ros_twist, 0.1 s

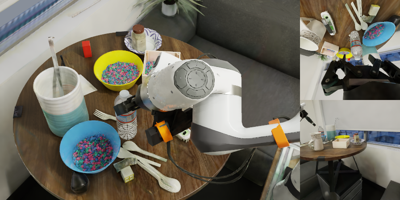R 519 167 202, 53 -28 -80, 50 87 2, 89. Camera 222 640 888, 30 -56 -77, -88 -48 0

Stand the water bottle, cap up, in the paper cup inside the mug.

twist: {linear: {x: 0.011, y: 0.013, z: 0.002}, angular: {x: 0.02, y: 0.02, z: 0.03}}
gripper: {position: 0.089}
